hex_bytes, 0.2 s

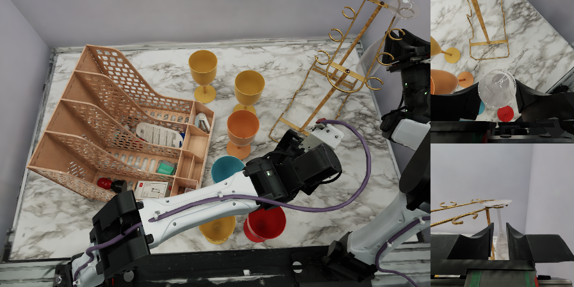R 440 506 508, -14 -43 89, 98 5 18, 28. L 202 650 231, 49 63 61, 77 2 -64, 71. Camera 797, -1 92 40, 100 1 0

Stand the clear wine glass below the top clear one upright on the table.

7E181A85581681D801AC47D87FF81D800800800A90
